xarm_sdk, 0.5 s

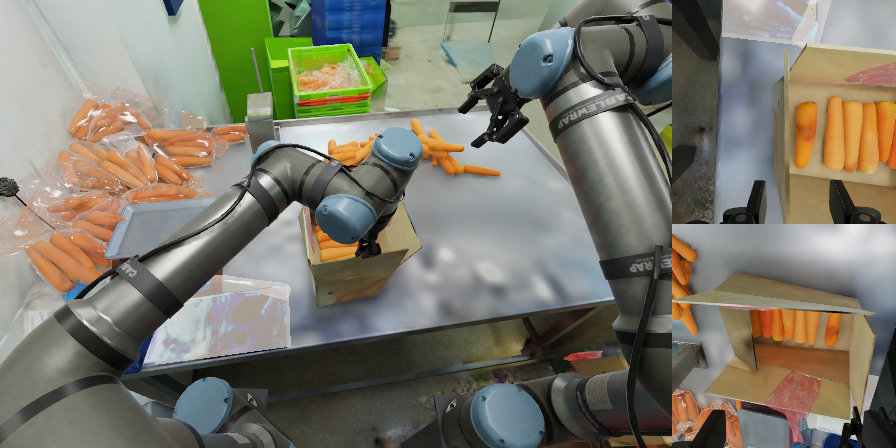R 465 -230 560, 17 46 -87, -96 -14 -26, 88. L 322 -9 346, 14 17 -97, 96 22 18, 45. Camera -112 24 935, 64 3 -77, 3 -100 -1
right.set_servo_cartesian([465.0, -229.6, 560.1, -163.6, 24.5, -74.6])
right.set_gripper_position(850)
left.set_servo_cartesian([322.0, -9.1, 346.3, 169.5, -7.7, 104.6])
left.set_gripper_position(437)

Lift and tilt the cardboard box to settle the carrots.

right.set_servo_cartesian([465.1, -229.7, 559.9, -163.6, 24.4, -74.6])
right.set_gripper_position(848)
left.set_servo_cartesian([324.9, -8.3, 312.5, 169.6, -7.7, 104.6])
left.set_gripper_position(433)
